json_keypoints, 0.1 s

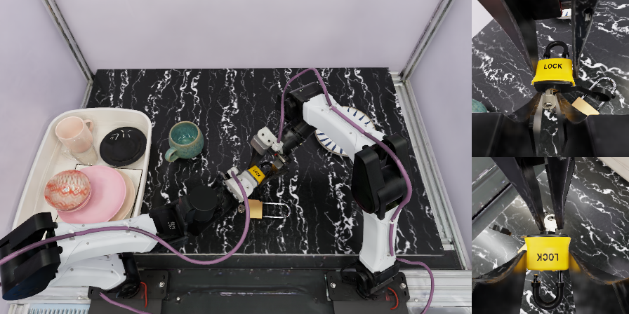R 242 -25 178, -51 72 -47, 77 63 12, 47. L 217 9 184, 72 -66 -22, -69 -66 -30, 18. Camera -176 11 962, 51 2 -86, 1 -100 -2
{"right": {"points": [304.2, -110.6, 234.6, 216.7, -45.8, 174.0, 268.2, -3.6, 182.0]}, "left": {"points": [130.6, 88.1, 210.7, 203.8, -3.2, 178.3, 230.0, 21.6, 189.5]}}

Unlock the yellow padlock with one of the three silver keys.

{"right": {"points": [302.7, -110.9, 233.5, 230.9, -32.8, 176.3, 248.7, -18.0, 178.7]}, "left": {"points": [134.8, 92.8, 212.1, 208.4, 2.6, 181.0, 222.9, 16.3, 182.2]}}
